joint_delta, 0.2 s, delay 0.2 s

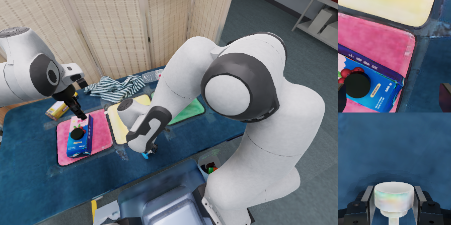R joints -8 19 40 -144 -18 140 65, 315 -20 31, -23 -15 -96, -84 -46 27, 33. L joints -1 -13 -3 -133 0 120 22, 471 212 291, 0 0 -100, -95 -33 0, 85. Camera 6 -4 817, 52 -19 -83, -36 -93 0

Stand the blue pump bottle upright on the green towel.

R517522491513488516524527 L503507499504500500501499
